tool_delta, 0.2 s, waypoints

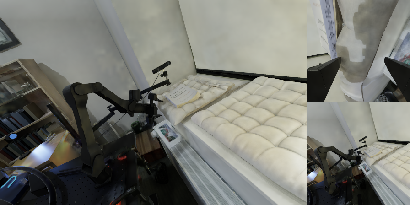R -108 376 690, 70 56 44, -48 83 -30, 86. Camera 411, -17 42 89, 92 38 0

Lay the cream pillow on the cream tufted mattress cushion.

R501501504509498498501
